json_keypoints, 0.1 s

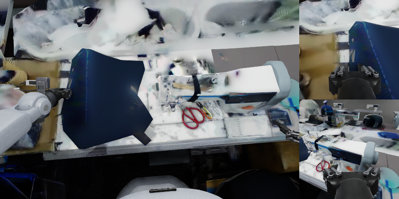R 304 -456 252, 78 29 -56, 36 -93 1, 90. L 580 376 17, 57 -9 -82, -14 -99 0, 35. Camera 118 27 972, 37 -3 -93, -9 -100 0
{"right": {"points": [211.2, -490.8, 319.1, 284.4, -404.6, 251.0, 324.1, -507.0, 252.6]}, "left": {"points": [511.8, 386.8, 114.5, 576.5, 349.0, 16.7, 584.4, 403.9, 16.5]}}

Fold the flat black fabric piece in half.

{"left": {"points": [511.0, 387.8, 113.7, 578.3, 367.5, 15.9, 581.2, 387.5, 15.8]}}
